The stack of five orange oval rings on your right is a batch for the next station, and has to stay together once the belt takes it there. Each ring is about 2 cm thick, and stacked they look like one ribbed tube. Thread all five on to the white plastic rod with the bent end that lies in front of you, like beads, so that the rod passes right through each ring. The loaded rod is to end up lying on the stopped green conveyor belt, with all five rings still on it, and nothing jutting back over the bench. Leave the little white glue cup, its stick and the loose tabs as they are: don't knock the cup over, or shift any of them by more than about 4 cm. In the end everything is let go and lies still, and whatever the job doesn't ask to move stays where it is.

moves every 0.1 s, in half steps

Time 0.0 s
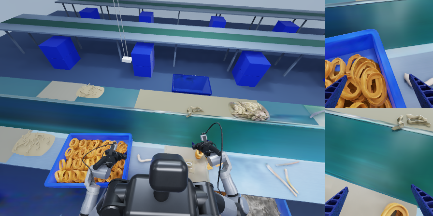C551 R583764382479559578596499526104e611735267 L422766361520559579597499476103e405739246

R504506498490506501484 L521506508486490500460
R510514497482512502484 L544512515472482499460
R510512499482512502491 L571506522476486499460
R508512499482512502500 L573512519478486499477
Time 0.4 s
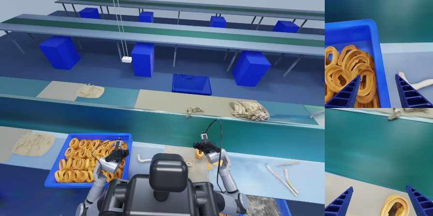C551 R585766381484567572598504518088e612734272 L430770363511572568599495490055e403744262

R506508499486508502500 L562512513482490500489
R506508499488508501500 L559516507484488500500
R508512497484510502500 L565526502482484498500
R508510499486508500500 L565524502483486496500e522506580
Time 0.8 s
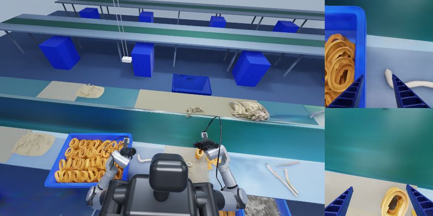C551 R587768380488574566599507511088e613733278 L443774364504581559600493503048e409749280

R508510499486510502500 L560528495481482496500e521500574
R508512497482512502500 L557536487478478499500
R506508499486508502500 L545526490486486498500
R506508499486510502500 L535522490486484498500
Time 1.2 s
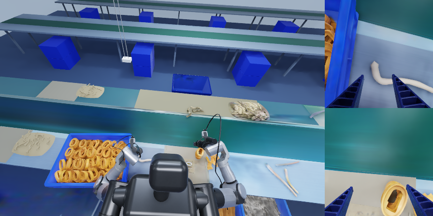C551 R588771380492581558600509502088e613731284 L453780362499588548598491519048e413748294

R509514495480514502500 L534528482479472496500e453420594
R510514497478514503500 L523522489480472498500e473424592
R512514499478514503500 L513514494482470500500
R510514497478514503500 L509510495484468498500
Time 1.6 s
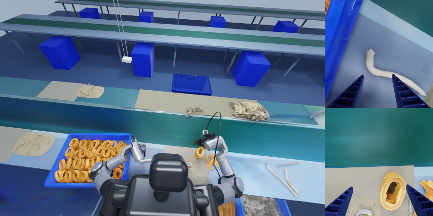C551 R591774379496589545599510490088e612729292 L458784359492594534590493542048e408735310

R510514497478514503500 L509510493485468496500
R510516497480514502500e502470536 L507512493488464497500e509466541
R510516497478514503500e504466534 L509512493488464497500e513470537
R514514496478514503500 L509510495490466497500
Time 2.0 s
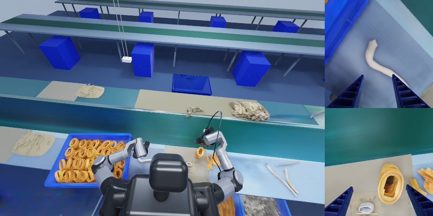C551 R593777378498595531597509478088e611724300 L460786357488597522575495566048e410730318

R512514497478516503500 L511512493490464497500
R509516495478516503500 L513512488490464497500e515488520
R508514497478514503500e494466537 L511512491492464497500
R510514497478514503500e494460537 L509512491496462498500
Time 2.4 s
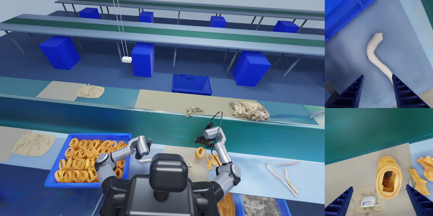C551 R595780377498599516594507467088e608720308 L463789355485598512554498584048e414729321

R518514496478516501500 L511512489496462498500e509494511
R509514495480514502500 L509512491496468498500
R506512497484510504500 L505510493496472498500
R506508497486510502500e489474526 L507508491498476498500
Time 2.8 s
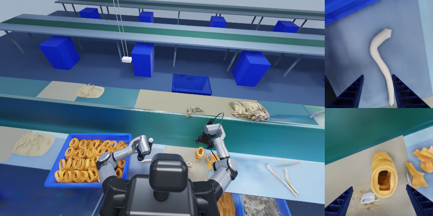C551 R597783376497600503590504458088e604716315 L465791353485599506532499595048e416729322

R504504498492506501500e498474514 L503504496498488500500e494474513
R508504499492504499500 L504504498498488500500e492468517
R506508497488506501500 L500504500500482502500
R504508498488508501500 L503508494500480500500
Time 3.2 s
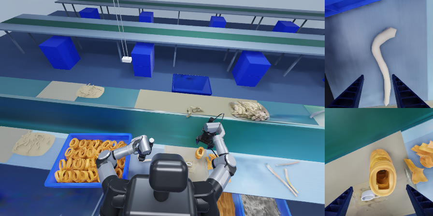C551 R598784376496600496589501454088e602712319 L466792353484599504521500598048e416726324

R506506497490508501500 L505508493500482500500e497484508
R502502498494504501500e495484511 L502504496500490500500e495480509
Re502486502
R506500499
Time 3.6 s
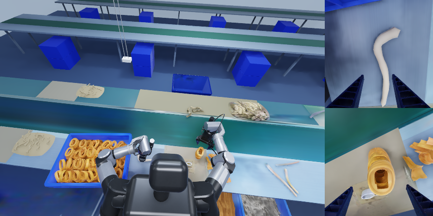C551 R598784375496600492587500451088e600710321 L466792352484599503514500599048e415724325

hold
hold
hold
hold
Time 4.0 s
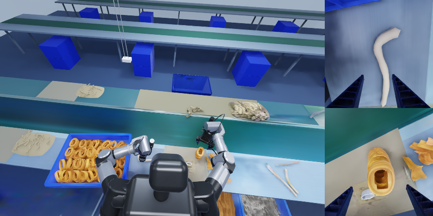C551 R598784375496600492587500451088e600711321 L466792352484599503514500599048e415724325

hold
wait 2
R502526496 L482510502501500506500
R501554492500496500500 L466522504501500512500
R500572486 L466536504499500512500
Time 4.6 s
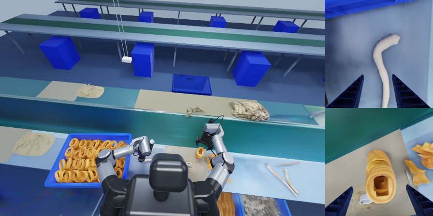C551 R598791375496600493588500453088e599713321 L462795353479598504515499599048e415724325

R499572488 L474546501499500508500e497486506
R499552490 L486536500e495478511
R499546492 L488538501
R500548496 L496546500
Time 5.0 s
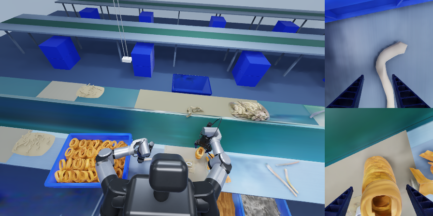C551 R598803374496600493588500453088e597718321 L460804353477597504515500599048e415723326

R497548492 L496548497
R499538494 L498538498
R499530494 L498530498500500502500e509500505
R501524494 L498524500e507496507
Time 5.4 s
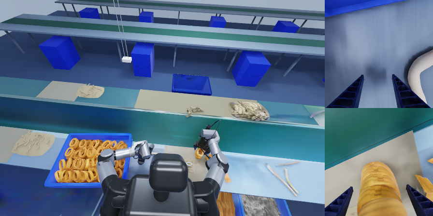C551 R597810373496600492588500453088e594720322 L459811353477597504515500599048e416725325

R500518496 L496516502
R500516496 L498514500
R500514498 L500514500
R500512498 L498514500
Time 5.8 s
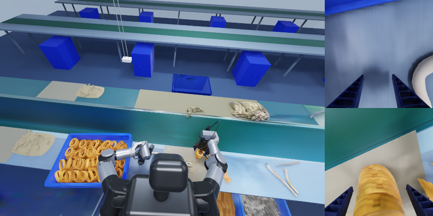C551 R598813372496600492588500453088e592721322 L459814353476597504515500599048e416726325

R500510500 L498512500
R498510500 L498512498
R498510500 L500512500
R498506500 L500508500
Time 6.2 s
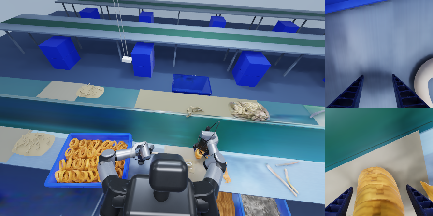C551 R597815372496600492588500453088e591722322 L459816353476597504515500599048e417726325

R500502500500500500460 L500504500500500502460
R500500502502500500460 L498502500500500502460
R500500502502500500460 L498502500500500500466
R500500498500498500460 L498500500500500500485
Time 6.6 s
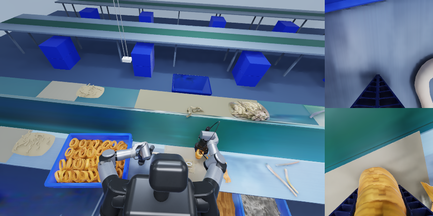C551 R597815372496600493588500453061e591722322 L459816353476597504515500599001e417727325

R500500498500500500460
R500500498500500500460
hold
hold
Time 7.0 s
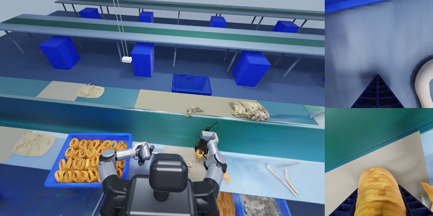C551 R597815372496600493588500453061e592722322 L459816353476597504515500599000e417727325

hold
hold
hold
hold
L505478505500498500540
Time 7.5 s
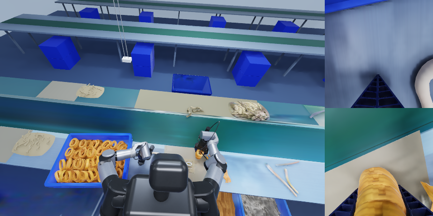C551 R597815372496600493588500453061e592722322 L459815353476597504515500599005e417726325

L509456511500498500540
L518452528500500498537
L516458536500500496518
L516470546502498496506
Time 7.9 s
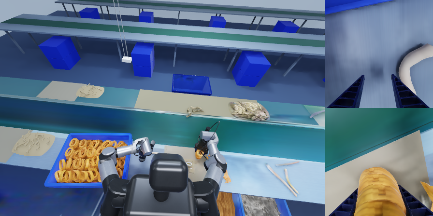C551 R597815372496600493588500453061e592722322 L462807358477597503515500599047e419723328

L516480550
L516500550500496498500
L512514547
L505512528
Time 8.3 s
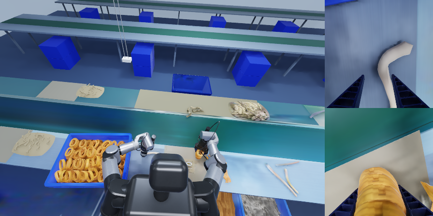C551 R597815372496600493588500453061e592722322 L464807368478598503513500599047e424722331

L502518514
L501526508
L498528502500500498500
L498524502
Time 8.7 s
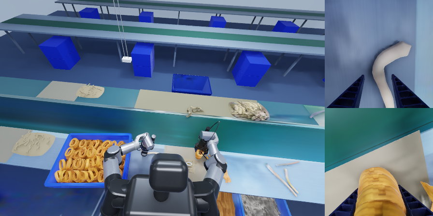C551 R597815372496600493588500453061e592722322 L465811369480598503513500599047e426724331

L498518502
L498514500
L498512500
L498514498
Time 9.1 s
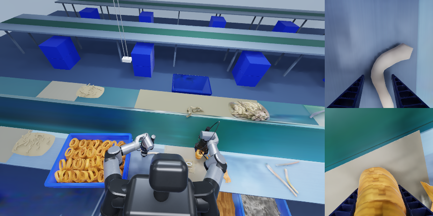C551 R597815372496600493588500453061e592722322 L465814370480598503513500599047e427725330

L500514498
L500512498
L500510500
L500506500500500500460
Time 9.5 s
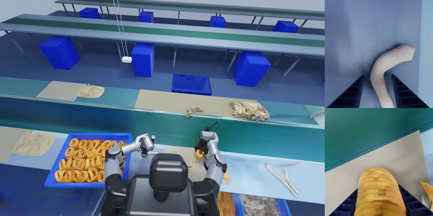C551 R597815372496600493588500453061e592722322 L465816370480598503513500599040e427726330

L500504498498500500460
L500502498500500500467
L500500500500498500479
L500500500500500500479
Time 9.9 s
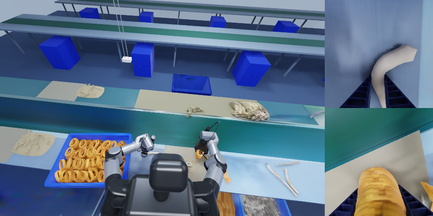C551 R597815372496600493588500453061e592722322 L464816370480598503513500599022e427726330

L500500500500500500479
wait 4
R500488500498504500490 L502488500502498496490
R498474500496510502490 L502476502503498492490
R493454505495522507490 L504472503505498487490
R486444502493532511490 L509472505506496483490
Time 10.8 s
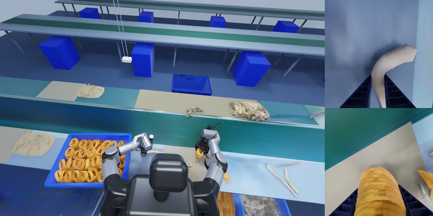C551 R596809371491599489582501442061e593720323 L465812370486599505511497599022e422724329

R480440502491534511490 L511474507508496483490
R476442501491534511490 L513474508508496483490
R470444504491534511490 L517478510506498483490
R472446499491534511490 L518480514506496483490
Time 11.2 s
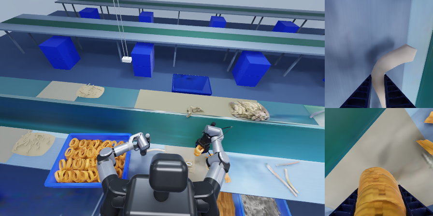C551 R591797371480597486563502422060e595716323 L468807372498599510507490599022e416722327

R464446502492534513490 L520482514506496483490
R466450500491532511490 L520484516506496483490
R462452499491534511490 L522488515508496483490
R462454499491534511490 L522490517508496483490
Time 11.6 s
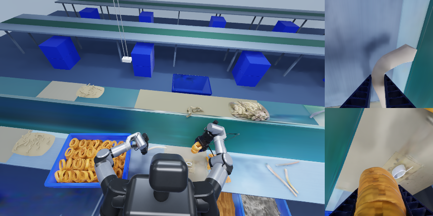C551 R583786371468594486540500408060e599714321 L473804375510598515503485599022e413723324

R460454501491532511490 L522492517506496483490
R458454501491532511490e530486480 L522492517506496483490
R460456501491534511490e533484476 L520494518506496483490
R466462498491532509490 L520494518506496483490e494520483
